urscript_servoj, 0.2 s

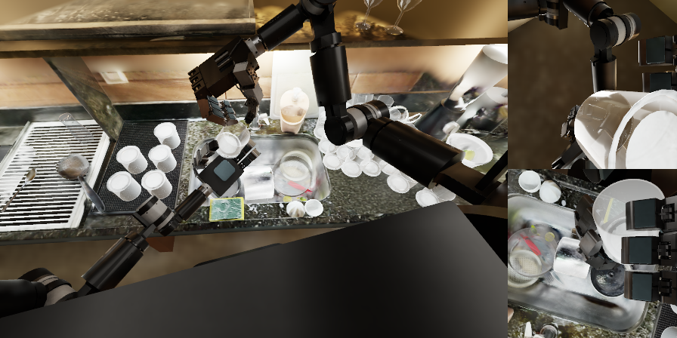R joints 163 -83 -93 -64 -115 -108 140, 462 -86 351, -12 -42 -90, -53 -74 41, 33, tips -112 -66 130, -103 -105 129, -78 -122 129, -56 -141 123. L joints -95 -80 -65 73 37 16 -15, 461 -46 266, -25 -22 94, 4 -97 -22, 56, tips -108 54 139, -132 141 133, -95 146 134, -66 157 127. Torso joints 122. Base. Head -14 57. Camera 40 -17 769, 53 -13 -84, -24 -97 0
servoj([2.8415, -1.4514, -1.6193, -1.1214, -2.0009, -1.8771, 2.4433]) # right
rq_move(180) # right
set_thumb([-0.112, -0.066, 0.130]) # right
set_index([-0.103, -0.105, 0.129]) # right
set_middle([-0.078, -0.122, 0.129]) # right
set_ring([-0.056, -0.141, 0.123]) # right
servoj([-1.6553, -1.4006, -1.1383, 1.2676, 0.6418, 0.2737, -0.2558]) # left
rq_move(129) # left
set_thumb([-0.108, 0.054, 0.139]) # left
set_index([-0.132, 0.141, 0.133]) # left
set_middle([-0.095, 0.146, 0.134]) # left
set_ring([-0.066, 0.157, 0.127]) # left
set_torso([0.122])
set_base([0.000, 0.000, 0.0000])
set_head([-0.2487, 1.0001])

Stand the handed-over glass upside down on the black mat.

servoj([2.8332, -1.4439, -1.6091, -1.1472, -1.9944, -1.8944, 2.4545]) # right
rq_move(182) # right
set_index([-0.104, -0.105, 0.129]) # right
set_middle([-0.079, -0.122, 0.129]) # right
servoj([-1.6518, -1.3860, -1.1630, 1.2815, 0.6656, 0.2779, -0.2091]) # left
rq_move(132) # left
set_thumb([-0.109, 0.054, 0.139]) # left
set_middle([-0.095, 0.145, 0.134]) # left
set_base([0.000, 0.000, 0.0004])
set_head([-0.2475, 0.9982])
